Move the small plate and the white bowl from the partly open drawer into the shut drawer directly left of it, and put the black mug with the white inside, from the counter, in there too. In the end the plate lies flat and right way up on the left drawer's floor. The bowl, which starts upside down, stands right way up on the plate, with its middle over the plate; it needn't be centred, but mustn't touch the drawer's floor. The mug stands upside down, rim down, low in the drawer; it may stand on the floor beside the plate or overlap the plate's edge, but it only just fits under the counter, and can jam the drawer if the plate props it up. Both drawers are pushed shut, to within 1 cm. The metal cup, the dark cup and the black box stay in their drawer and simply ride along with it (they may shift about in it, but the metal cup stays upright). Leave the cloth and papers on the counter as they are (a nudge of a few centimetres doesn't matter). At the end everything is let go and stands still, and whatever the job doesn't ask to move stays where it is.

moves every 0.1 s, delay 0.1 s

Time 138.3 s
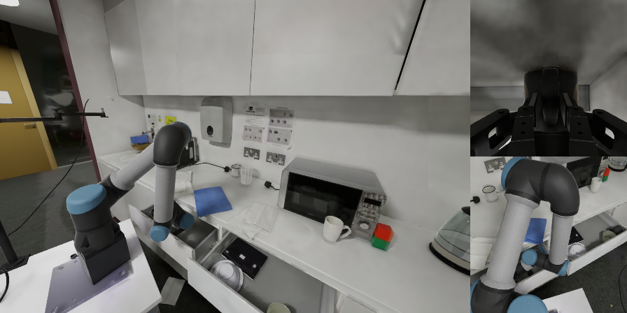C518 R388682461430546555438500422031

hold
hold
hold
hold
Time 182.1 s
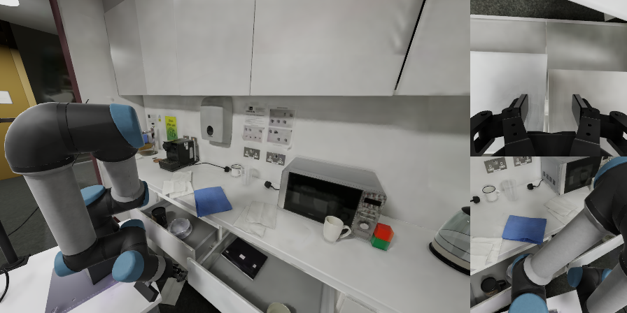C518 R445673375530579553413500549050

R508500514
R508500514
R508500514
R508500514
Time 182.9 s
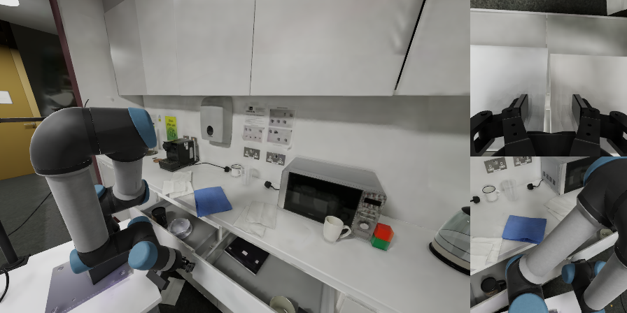C518 R451673384530579553413500549050

R510500517
R511500518
R514500522
R516500525
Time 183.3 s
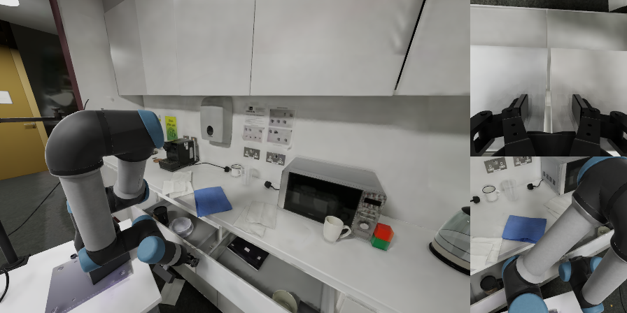C518 R454673389530579553413499549050

R518500530
R519500531
R520500533
R520500533
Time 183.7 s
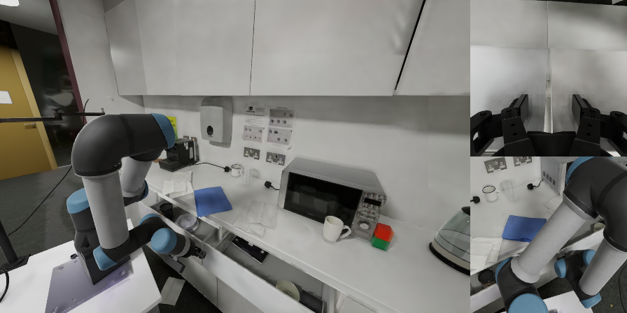C518 R461673399530579553413500549050

R520500533
R520500532
R519500531
R518500529
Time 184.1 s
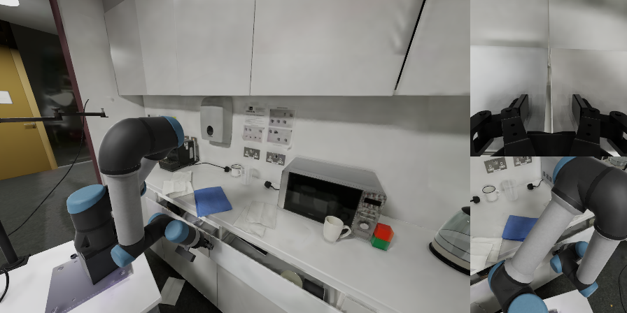C518 R468673411530579553413499549050

R515500525
R514500523
R511500519
R510500517
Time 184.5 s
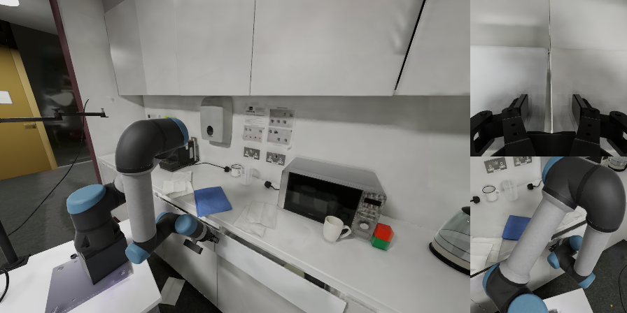C518 R474673419530579553413499549050

R507500512
R506500510
R503500506
R502500504
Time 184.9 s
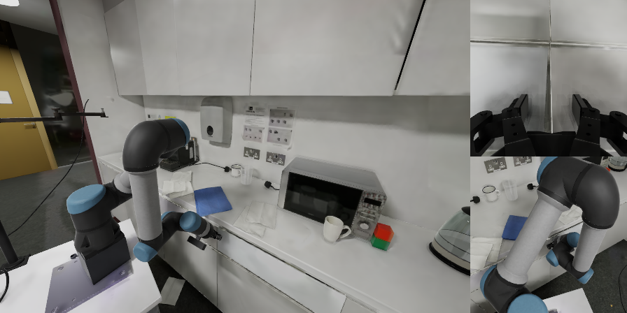C518 R477673423530579553413499549050

R501500502
R501500502
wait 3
R499499499
R497498496
R493493490
R491488486
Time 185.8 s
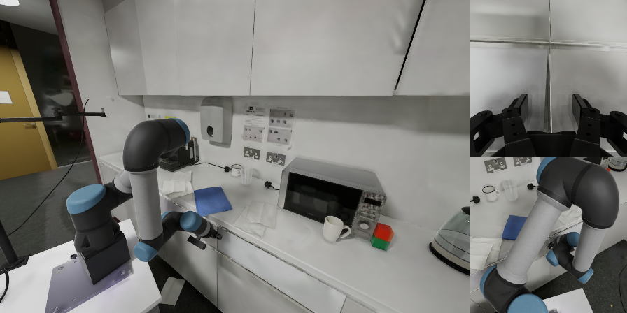C518 R476673423529579554413499549050

R487479479500500499509
R485474476500500499509
R483466473500500499521
R483462473500500499513
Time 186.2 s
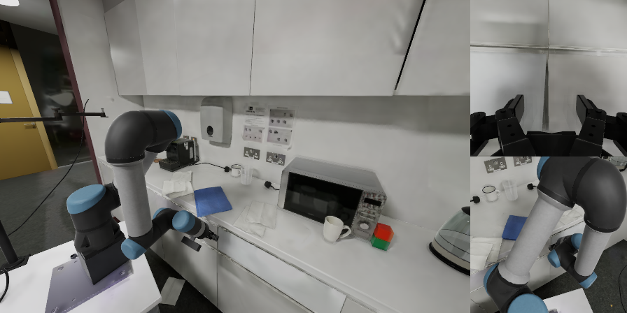C518 R471666416530579554413499549059

R484463476500500499522
R486467479500500499510
R491476486499500500512
R494483490
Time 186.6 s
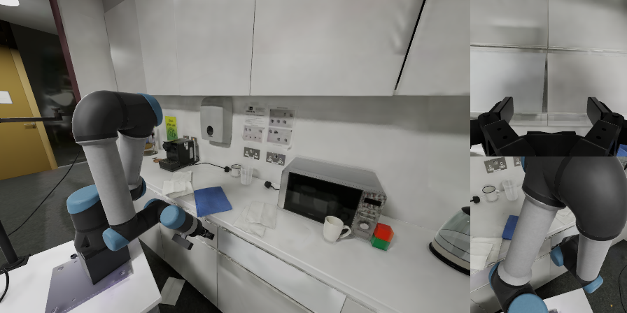C518 R466654407530579554413500549082

R497492495
R499496497
hold
hold
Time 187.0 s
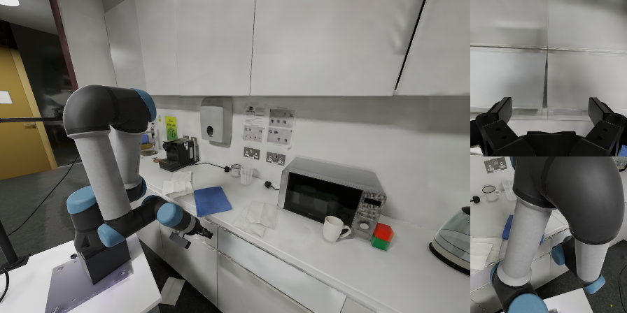C518 R465651405530579553413500549085

hold
hold
hold
hold
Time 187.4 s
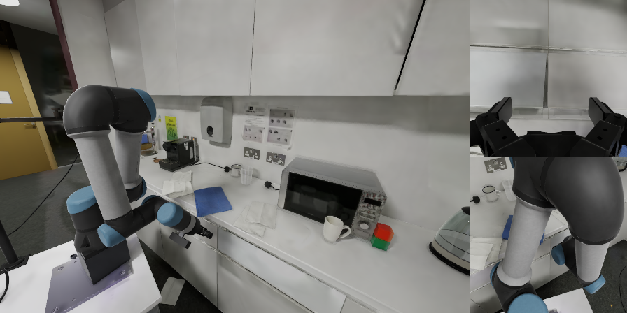C518 R465650405530579553413500549085

hold
hold
hold
hold
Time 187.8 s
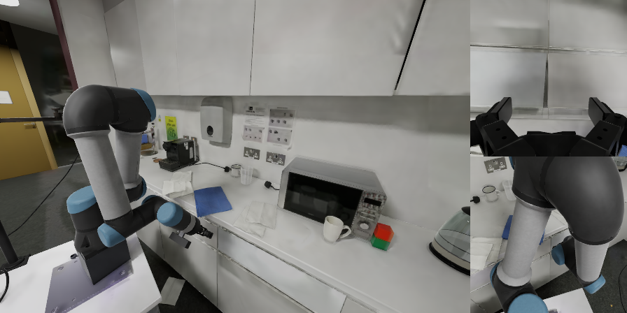C518 R465650405530579553413500549085

hold
hold
hold
hold
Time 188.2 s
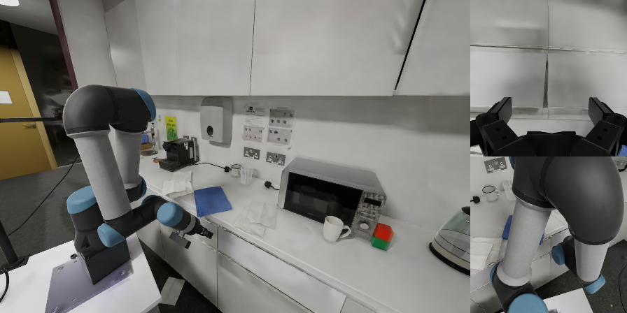C518 R465650405530579553413500549085

done
